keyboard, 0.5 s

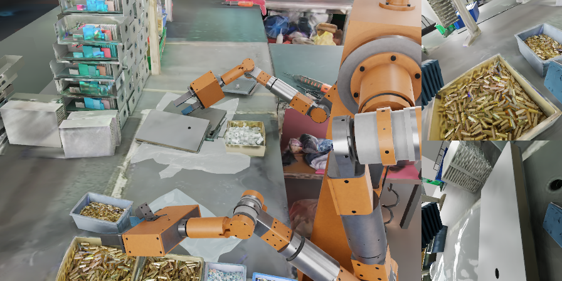R -109 656 1216, -85 46 -26, 22 75 63, 88. L -197 616 579, -88 36 32, 44 32 84, 88. Camera 760, 0 55 83, 100 0 0

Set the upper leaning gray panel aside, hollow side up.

R> a1 f4 s6
